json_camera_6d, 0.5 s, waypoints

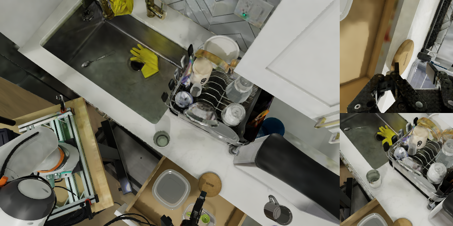R 131 333 831, 44 -61 66, -1 -73 -68, 53. Camera 1171, 0 -23 -97
{"arm": {"position": [0.131, 0.333, 0.831], "rotation": [-0.897, -0.296, 0.329, -0.007, -0.734, -0.679], "gripper": 0.053}}

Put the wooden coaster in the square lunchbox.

{"arm": {"position": [0.118, 0.346, 0.848], "rotation": [-0.823, -0.552, 0.133, 0.231, -0.539, -0.810], "gripper": 0.036}}
